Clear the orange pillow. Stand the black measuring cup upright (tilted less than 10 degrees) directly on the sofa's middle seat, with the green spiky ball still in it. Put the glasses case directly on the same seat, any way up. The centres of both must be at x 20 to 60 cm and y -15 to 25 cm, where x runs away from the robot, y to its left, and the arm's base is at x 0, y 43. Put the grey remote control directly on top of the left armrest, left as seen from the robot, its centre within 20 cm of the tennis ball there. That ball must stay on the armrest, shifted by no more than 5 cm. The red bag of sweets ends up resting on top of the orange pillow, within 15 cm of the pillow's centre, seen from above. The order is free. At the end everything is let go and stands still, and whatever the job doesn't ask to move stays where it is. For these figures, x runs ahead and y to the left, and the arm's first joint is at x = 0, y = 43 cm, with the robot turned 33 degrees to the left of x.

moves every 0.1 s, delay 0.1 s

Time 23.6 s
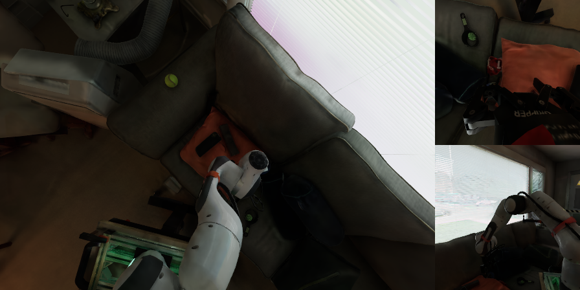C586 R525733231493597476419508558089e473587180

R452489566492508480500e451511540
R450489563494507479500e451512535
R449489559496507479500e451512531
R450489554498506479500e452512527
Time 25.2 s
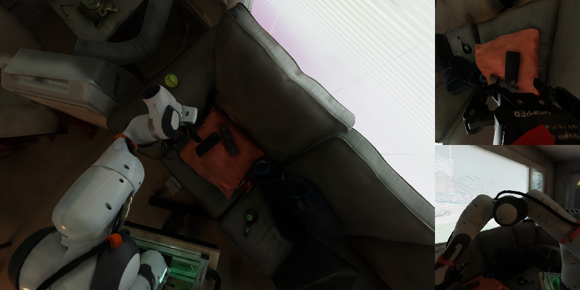C586 R475718276531590469446544572089e433589201

R506506504499498497500
R505505504
R504504503
R502502502
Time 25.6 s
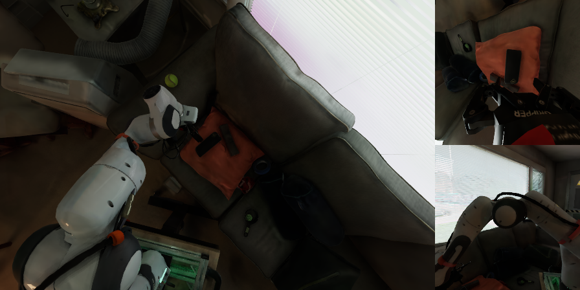C586 R476719277533589469446545571089e434591201

hold
hold
R499498499
R499498499
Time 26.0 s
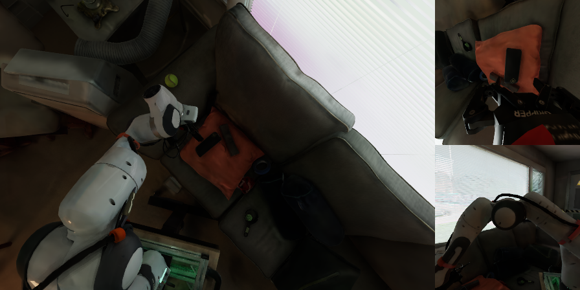C586 R476720278534589468446546571089e434592202

R500499498
R500499498
R500499498
R499499498
R499499498
R502508495501501500500
R506518491
R509527489501502500500
R511535489502501500500
R513539491
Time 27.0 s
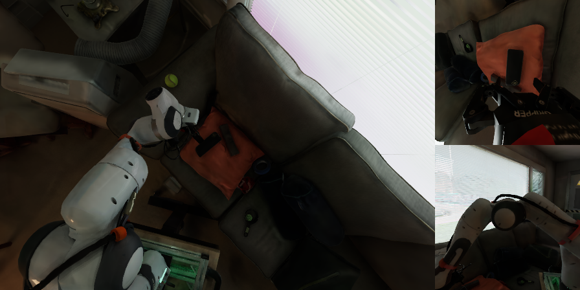C586 R478723275534588467448547571089e434593202

R513539492
R514538493
R514537493503500501500
R513536494503500501500
